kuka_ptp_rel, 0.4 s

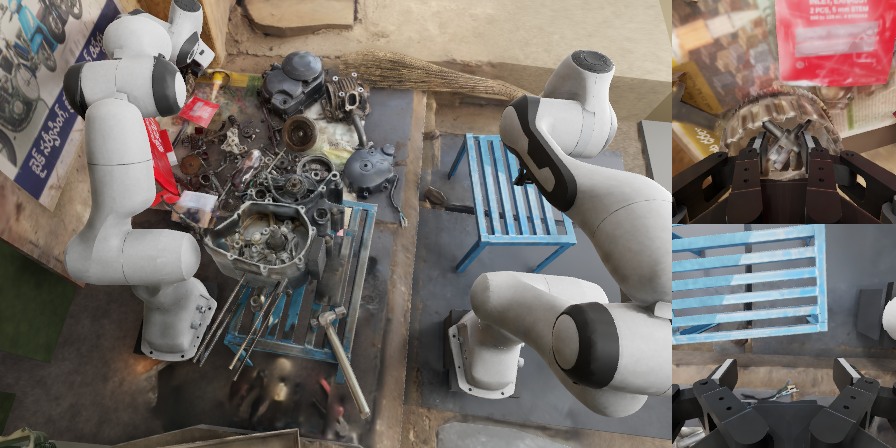R joints 1 -40 0 -153 1 112 45, 333 -391 318, 0 1 -100, -100 -1 0, 85. L joints 7 47 3 -87 25 135 54, 699 573 57, 0 34 -94, -96 28 10, 30. Camera -282 -17 1219, 42 3 -91, 11 -99 2

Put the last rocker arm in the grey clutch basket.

L: PTP_REL {A1 0.29, A2 -0.14, A3 -0.29, A4 -0.21, A5 -0.22, A6 0.15, A7 0.51}
L: GRIP(45.3)
